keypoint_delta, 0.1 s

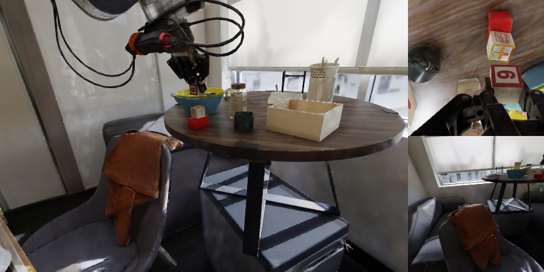R -19 74 558, 31 89 33, -72 0 69, 30. Camera 186, -2 36 93, 100 5 0

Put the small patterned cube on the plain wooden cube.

R493515498479500521522500479
